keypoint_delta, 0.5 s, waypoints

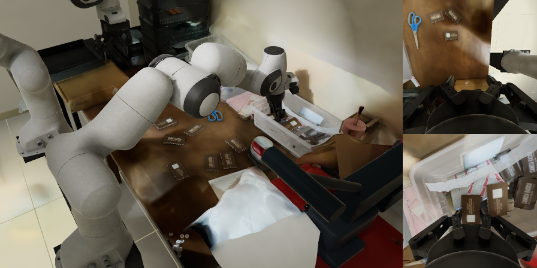R 315 804 1055, 19 97 15, 26 10 -96, 46. L -350 591 1177, -2 100 -2, -82 -3 -57, 85. Camera 886, 0 65 76, 100 0 0

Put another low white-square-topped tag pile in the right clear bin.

R506496504517501464497493540
